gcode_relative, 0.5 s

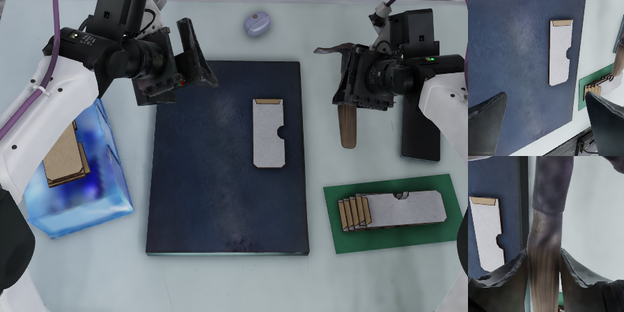R 446 -196 104, 48 32 -81, 3 -93 -35, 31. L 421 84 177, 42 -50 -76, 3 -83 56, 84. Camera -4 2 880, 39 1 -92, 2 -100 0

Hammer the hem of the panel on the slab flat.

T1 G91 G1 X9.1 Y-16.9 Z-29.4 A-14.2 B5.9 C5.6 S18.1
